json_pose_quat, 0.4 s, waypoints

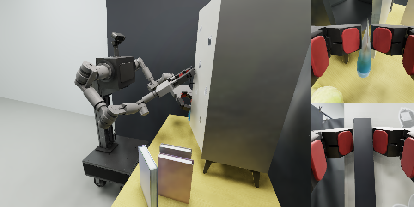R 731 -119 565, 81 21 54, 26 -96 -2, 13. L 747 -40 249, 53 -73 -42, -82 -56 -7, 2. Base. Head 0 34. Camera 798 -1192 707, -28 90 -34, 95 30 0
{"right": {"position": [0.731, -0.119, 0.565], "rotation": [0.120, -0.475, -0.057, -0.870], "gripper": 0.013}, "left": {"position": [0.747, -0.040, 0.249], "rotation": [0.225, 0.738, -0.409, 0.486], "gripper": 0.002}, "base": [0.000, 0.000, 0.000], "head": [-0.001, 0.591]}

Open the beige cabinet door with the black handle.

{"right": {"position": [0.685, -0.143, 0.563], "rotation": [0.190, -0.470, -0.097, -0.856], "gripper": 0.009}, "left": {"position": [0.784, 0.037, 0.326], "rotation": [0.149, 0.790, -0.310, 0.507], "gripper": 0.000}, "base": [0.000, 0.000, 0.004], "head": [0.000, 0.590]}
